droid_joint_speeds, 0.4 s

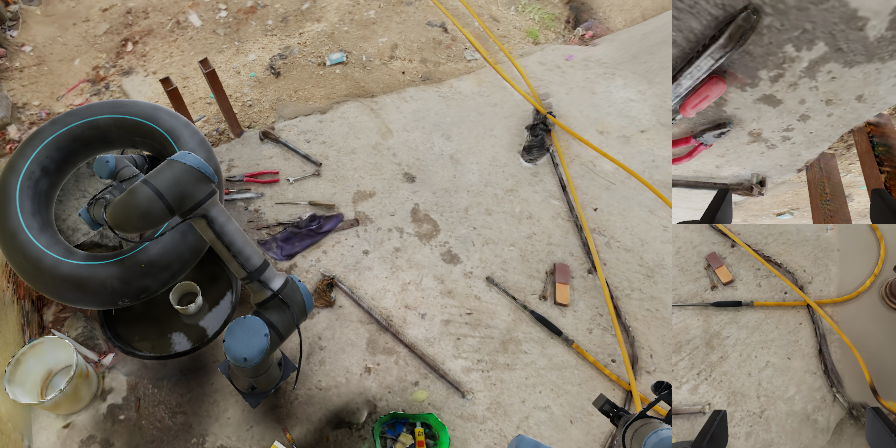R joints -73 -55 -111 -77 82 14, 379 -385 557, 50 -1 -87, 0 -100 1, 88. L joints 6 -139 -82 -45 44 -98, 249 1084 148, 70 14 -70, -21 98 -1, 88. Camera -149 -153 1523, 39 40 -83, 72 -70 0

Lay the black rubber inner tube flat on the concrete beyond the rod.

[0.00, 0.00, 0.00, 0.00, 0.00, 0.00, 0.00, 0.09, 0.14, 0.12, -0.12, -0.37, -0.09, 0.00]
